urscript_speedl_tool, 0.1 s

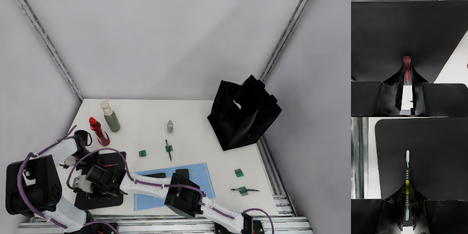R -321 821 193, -67 74 -5, -8 -1 100, 9. L -362 824 325, 0 100 1, -13 -1 99, 10. Camera 842, 2 79 62, 100 -2 0

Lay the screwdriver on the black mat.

speedl(in_tool([-0.005, 0.007, 0.003, 0.00, 0.00, 0.00]), a=5) # right
rq_move(255) # right
speedl(in_tool([0.000, 0.000, 0.000, 0.00, 0.00, 0.00]), a=5) # left
rq_move(255) # left
